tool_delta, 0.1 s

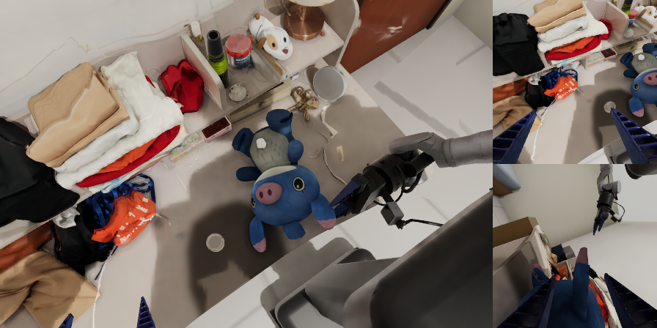R 190 718 133, -77 -24 -59, 3 -94 34, 68. L -204 509 -51, -18 58 79, 98 2 21, 103. Camera 854, 0 94 33, 100 0 0

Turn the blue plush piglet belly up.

R500499499500500501501
